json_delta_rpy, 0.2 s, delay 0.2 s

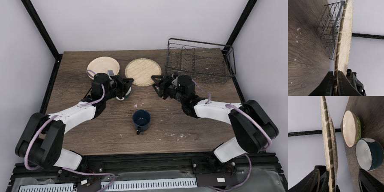R 362 -46 185, 69 69 -22, -18 -14 -97, 46. L 363 64 192, 65 -72 -26, 18 -19 96, 4. Camera -152 34 860, 54 -3 -84, -5 -100 1

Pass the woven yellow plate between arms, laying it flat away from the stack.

{"right": {"position": {"x": -0.2, "y": -0.2, "z": -0.3}, "grip": 0.48}, "left": {"grip": 0.00}}
